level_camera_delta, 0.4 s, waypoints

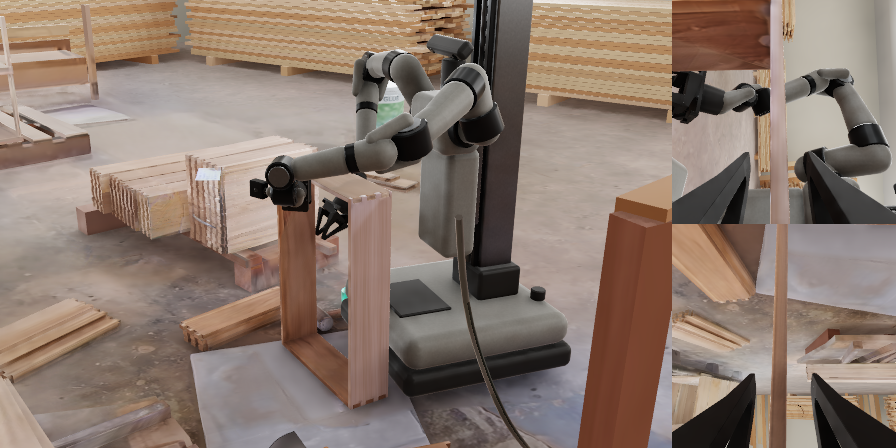R -40 765 2017, -58 75 -33, 51 2 -86, 35. L -82 539 1799, 17 -2 99, 1 -100 -2, 36. Camera 1087, 0 34 94, 100 0 0

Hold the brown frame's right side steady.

R501494502498501502501 L488503496499497500501
